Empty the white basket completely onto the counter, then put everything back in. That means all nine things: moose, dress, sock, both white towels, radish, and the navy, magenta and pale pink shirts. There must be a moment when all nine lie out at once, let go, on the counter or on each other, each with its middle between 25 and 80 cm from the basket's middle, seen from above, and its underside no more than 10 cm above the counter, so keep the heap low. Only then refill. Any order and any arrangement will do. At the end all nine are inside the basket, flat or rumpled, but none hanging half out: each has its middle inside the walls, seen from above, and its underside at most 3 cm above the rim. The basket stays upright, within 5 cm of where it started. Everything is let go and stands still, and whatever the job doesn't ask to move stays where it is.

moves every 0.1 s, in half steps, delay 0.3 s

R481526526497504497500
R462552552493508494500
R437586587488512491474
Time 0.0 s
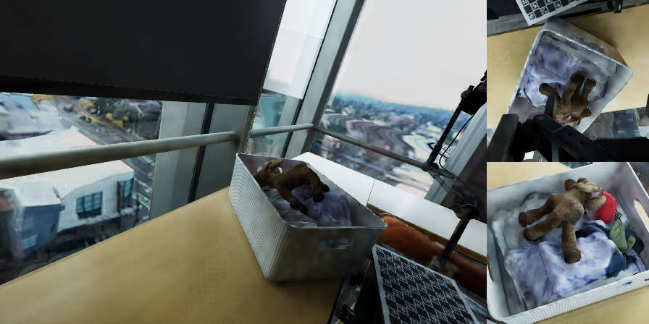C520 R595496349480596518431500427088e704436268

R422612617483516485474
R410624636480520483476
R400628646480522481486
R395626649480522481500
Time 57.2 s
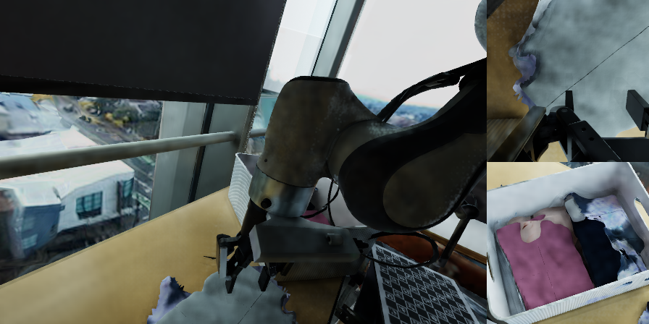C520 R526586326499600500404499472056e612442317

hold
hold
R504498501
R504498501
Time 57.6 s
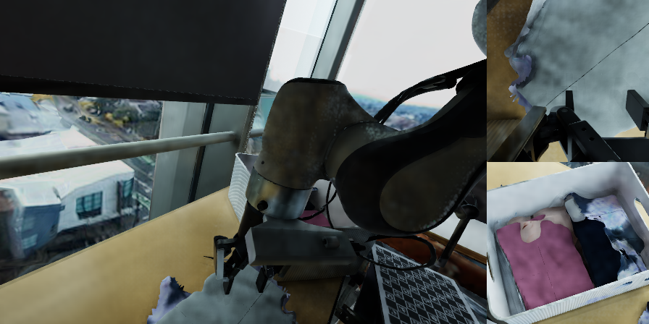C520 R525587325499600500404500473056e611442317

hold
hold
R505460503
R507424506
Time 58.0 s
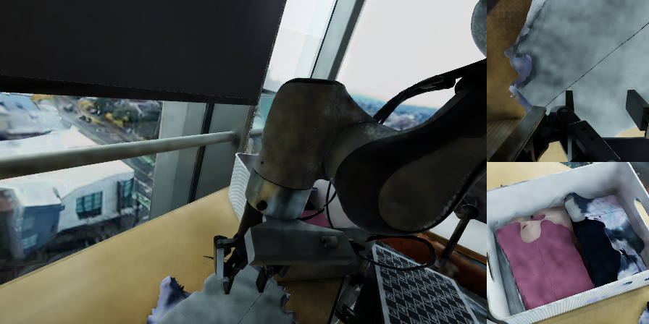C520 R525587326500600500404500473056e611442317

R519378521500508502500
R533344535500516502500
R558332556498526501500
R582338570498530501500
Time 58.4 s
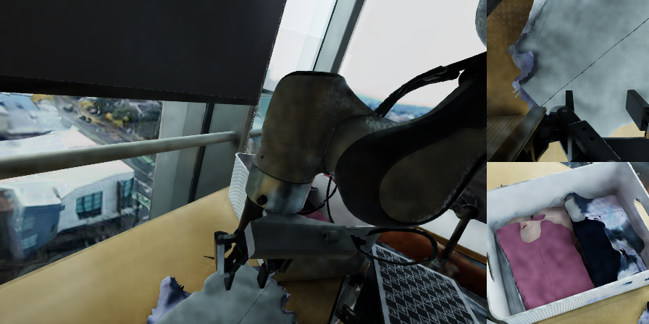C520 R525583326501600501404501473056e613440316

R606372588498532501500
R621406602497534503500
R629458610495534503500
R632496615495532503500
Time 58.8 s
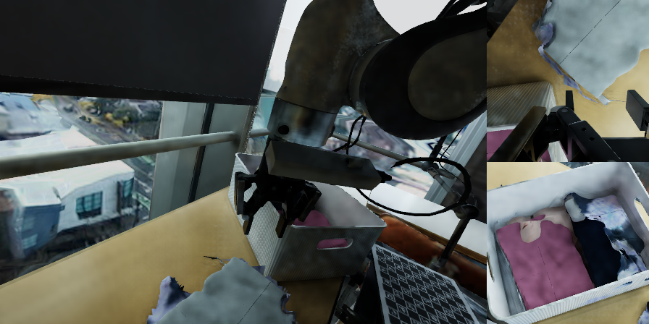C520 R529560337501600502401501485056e626431314

R626532614495530503500
R618552612495528505500
R609564609496528507500
R604568610498526508500
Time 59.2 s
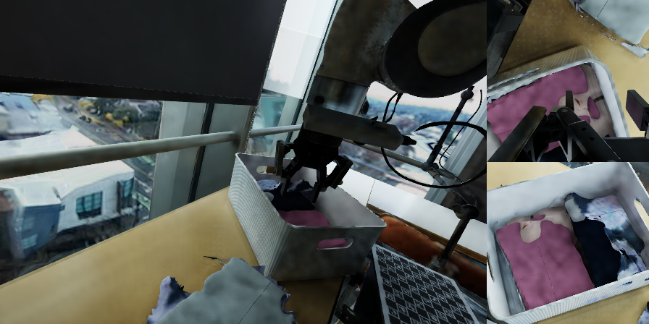C520 R546552356502600502400502504056e638425314

R596568610498526508500
R592570610498526508500
R577562597498522508500
R566556584499518506500
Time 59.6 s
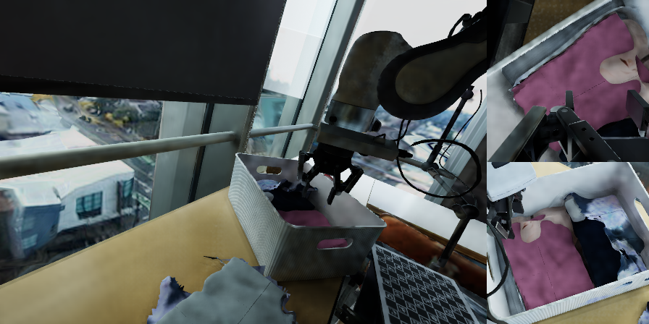C520 R564560375503600501402503521056e640426319

R544542563499512506500
R528532546500508506500
R507518529500504508500
R496510516500500508500
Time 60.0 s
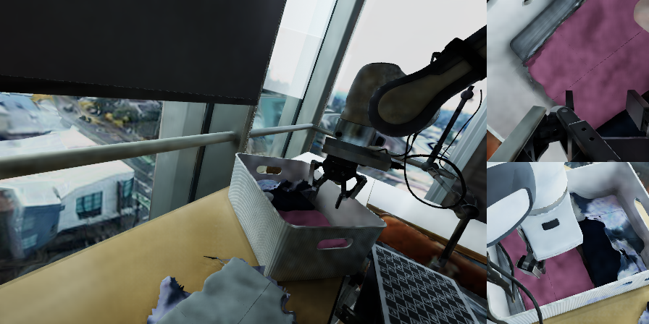C520 R578569390503600501406503534056e639428325

R492506508500498508500
R492504506500496506500
R492504506500496506500
R497504505499496506500
